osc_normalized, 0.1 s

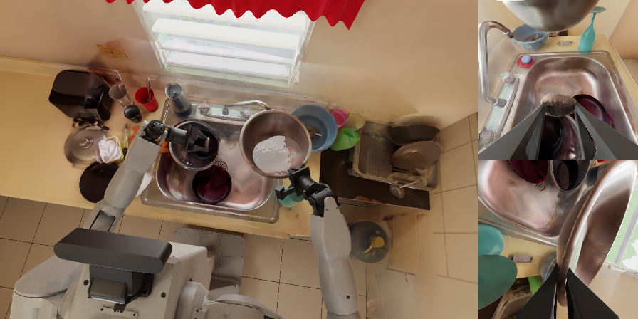R 452 -358 371, 58 41 -71, 60 37 70, 9. L 530 -9 324, 5 -82 -57, -100 -2 -6, 44. Camera 198 -197 1304, 28 4 -96, 14 -99 0

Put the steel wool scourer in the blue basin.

[-0.017, 0.059, 0.001, -0.009, -0.005, -0.011, 1.00, -0.007, 0.011, 0.036, -0.030, 0.005, 0.009, 0.24]
